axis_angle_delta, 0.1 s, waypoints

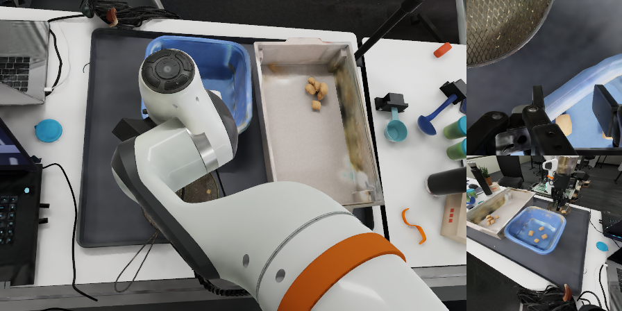R 519 217 145, 4 0 -100, 68 74 3, 41. Camera 299 200 855, 23 -16 -96, -3 -99 16

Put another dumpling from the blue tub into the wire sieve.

position: 6.7 -1.0 -0.1; rotation: -0.01 0.36 0.93 5.9; gripper: 4.1
